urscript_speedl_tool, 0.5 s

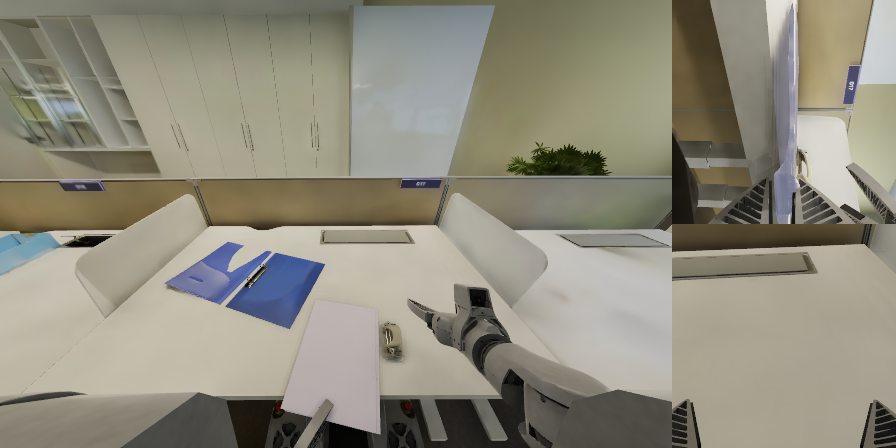R 273 465 346, 10 58 81, 99 0 -12, 119. L -24 578 157, 57 7 82, 4 -100 6, 14. Base. Camera 582, 0 50 87, 100 0 0

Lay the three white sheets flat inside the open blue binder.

speedl(in_tool([0.000, 0.000, 0.000, 0.00, 0.00, 0.00]), a=5) # right
rq_move(0) # right
speedl(in_tool([-0.003, 0.003, 0.002, 0.00, 0.00, -0.01]), a=5) # left
rq_move(246) # left
set_base([0.000, 0.000, 0.000])
